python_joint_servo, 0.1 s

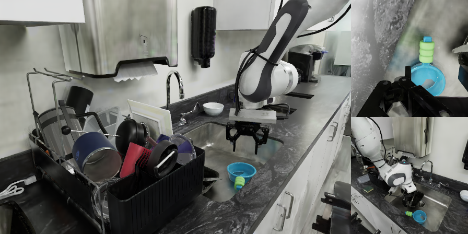R joints -13 20 -7 -138 4 157 48, 463 -175 43, -1 -1 -100, 95 30 -1, 70. Camera 247 567 435, 54 -77 -34, -82 -57 -1
arm.servo_j([-0.225, 0.341, -0.122, -2.406, 0.069, 2.734, 0.835])
arm.gripper.move(0.070)

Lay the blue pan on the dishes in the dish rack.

arm.servo_j([-0.249, 0.461, -0.100, -2.338, 0.112, 2.789, 0.823])
